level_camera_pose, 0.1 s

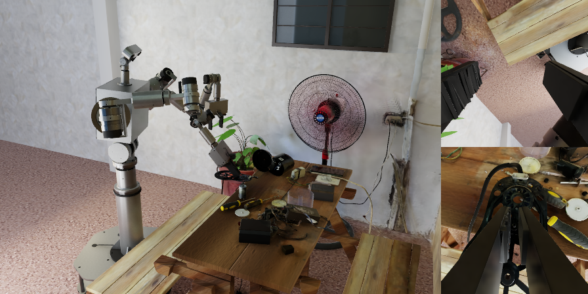R 75 755 1708, 61 78 -15, -24 0 -97, 9. L -30 707 2300, -4 100 2, -77 -2 -63, 72. Camera 875, 0 34 94, 100 0 0
R519689677561578485476500403009 L493677825496600502423498437072

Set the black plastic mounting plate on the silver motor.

R513689674562578490484500401000 L493677826496600502423498437072
